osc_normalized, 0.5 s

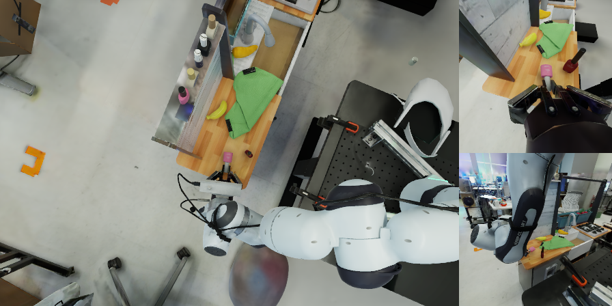R 596 163 39, 22 -70 -68, -95 -31 0, 15. Camera 584 162 1259, 2 -5 -100, -91 -42 0

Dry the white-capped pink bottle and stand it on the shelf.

[0.018, -0.036, 0.078, 0.163, -0.472, -0.487, 1.00]
